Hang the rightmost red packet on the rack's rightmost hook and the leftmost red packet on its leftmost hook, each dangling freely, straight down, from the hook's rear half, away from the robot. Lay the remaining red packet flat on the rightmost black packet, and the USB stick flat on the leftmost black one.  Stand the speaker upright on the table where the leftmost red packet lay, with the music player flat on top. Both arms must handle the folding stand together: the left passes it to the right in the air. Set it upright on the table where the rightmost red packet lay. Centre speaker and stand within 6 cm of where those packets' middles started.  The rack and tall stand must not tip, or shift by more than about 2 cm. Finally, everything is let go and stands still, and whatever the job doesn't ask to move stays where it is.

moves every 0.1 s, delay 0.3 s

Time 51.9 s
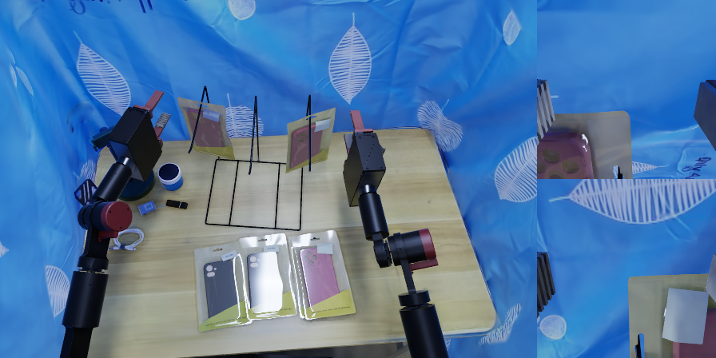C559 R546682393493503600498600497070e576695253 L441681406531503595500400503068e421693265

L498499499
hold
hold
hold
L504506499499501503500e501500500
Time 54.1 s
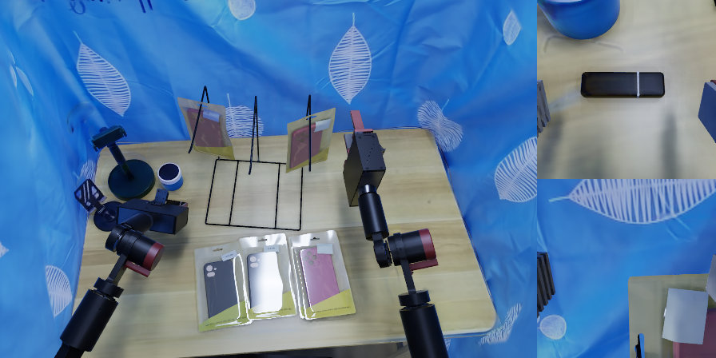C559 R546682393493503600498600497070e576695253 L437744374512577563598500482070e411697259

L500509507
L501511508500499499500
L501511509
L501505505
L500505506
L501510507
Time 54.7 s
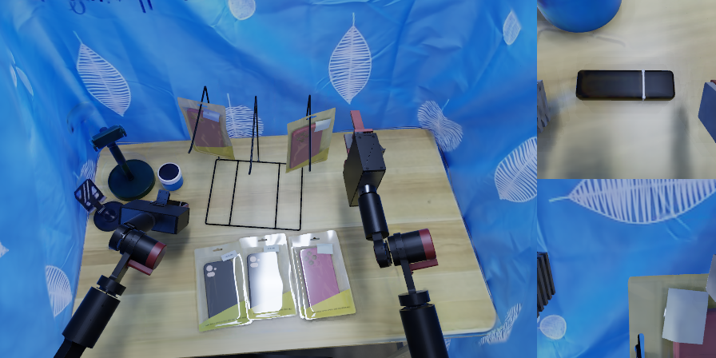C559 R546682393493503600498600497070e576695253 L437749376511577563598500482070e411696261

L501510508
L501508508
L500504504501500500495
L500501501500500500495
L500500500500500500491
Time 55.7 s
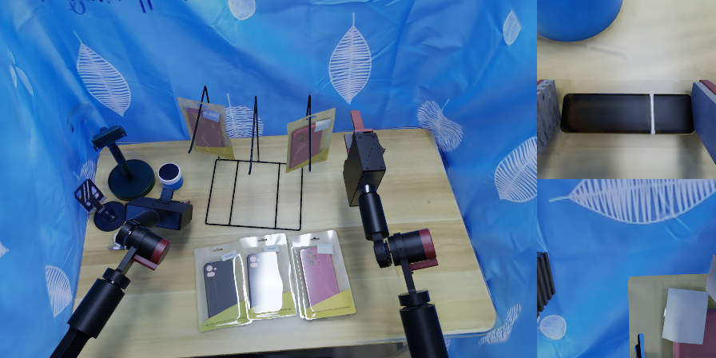C559 R546682393493503600498600497070e576695253 L438753381511577563598500482058e411695264

L500500500500500500495
L500500500500500500495
L500494500500500500495
L501488500500500500506
L501486500
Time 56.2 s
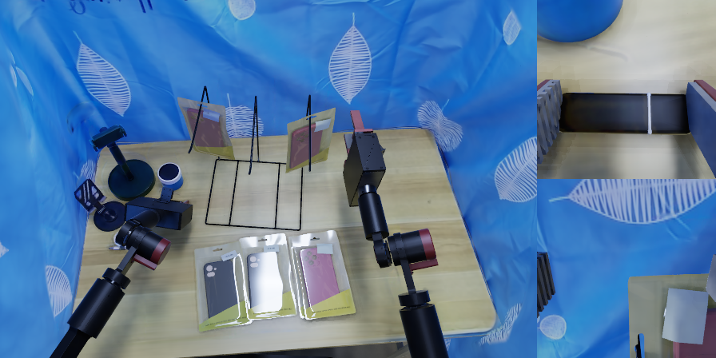C559 R546682393493503600498600497070e576695253 L438753381511577563598500483055e411695265

L501486500
L501486499
L501486499500501500500
L501486500
L500490500
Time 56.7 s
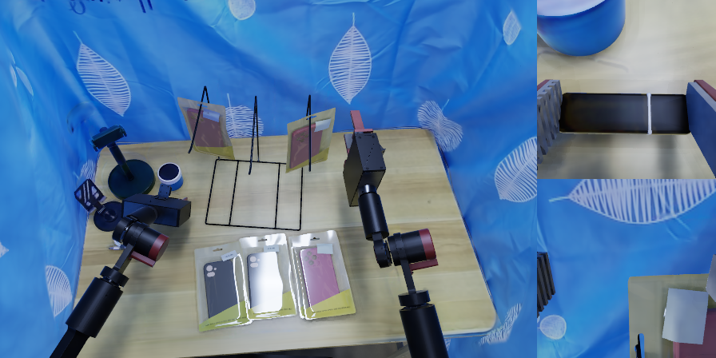C559 R546682393493503600498600497070e576695253 L437748380511577563599500483055e412695264

L500495500
hold
hold
hold
L505502494500502501500e500502496
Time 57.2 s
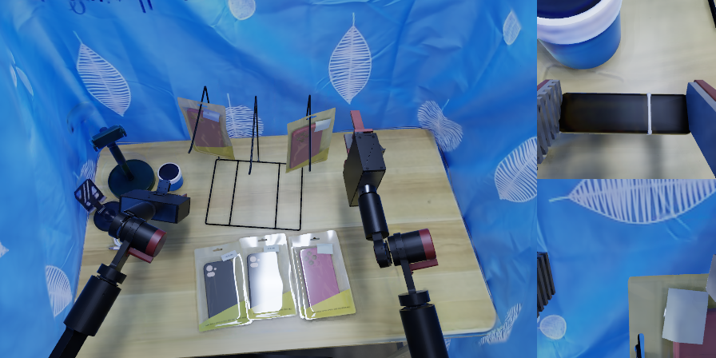C559 R546682393493503600498600497070e576695253 L438743380512577563598499482055e412695264

L519507475499508503500e501506481
L536511450499515503500e502510463
L548511430499520502500e502511447
L553508418499522501500e502508440
L553501414499521499500e503504438
L545495421499518498500e503499444
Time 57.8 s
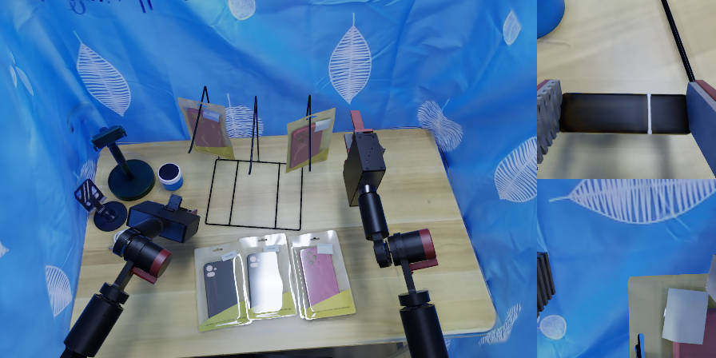C559 R546682393493503600498600497070e576695253 L449744366519577561594503466055e412697254

L534491436499514497500e503496454
L520493460499508497500e502496472
L507497484e501498489
L501500497
hold
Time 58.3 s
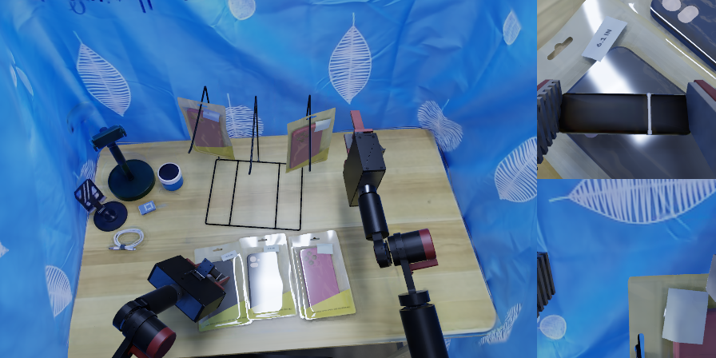C559 R546682393493503600498600497070e576695253 L471743326540577550578500437055e412698227

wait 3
L500506500
L500512499
L499514499
L499512499
L500511500499499500500
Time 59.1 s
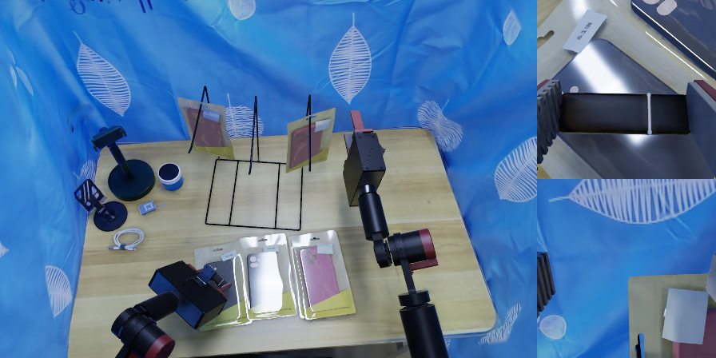C559 R546682393493503600498600497070e576695253 L472743325541577549577500436055e412698224

L500508500
L500506500
L500506500
L500504500500500500515
L500501500500500500515
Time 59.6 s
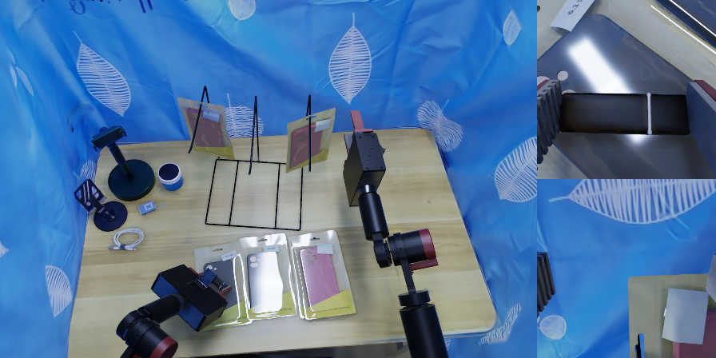C559 R546682393493503600498600497070e576695253 L471749325541577549577500436055e411698224

L500500500500500500509
hold
hold
hold
L500494500
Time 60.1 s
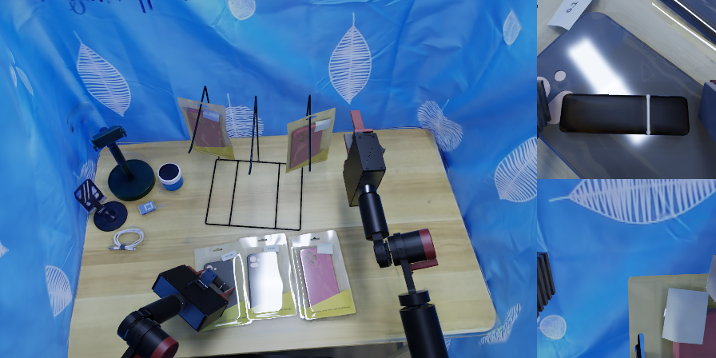C559 R546682393493503600498600497070e576695253 L471750325541577549577500437069e411698224

L500488500
L500486500
L500486500
L500486500
L500490499
L500496500
hold
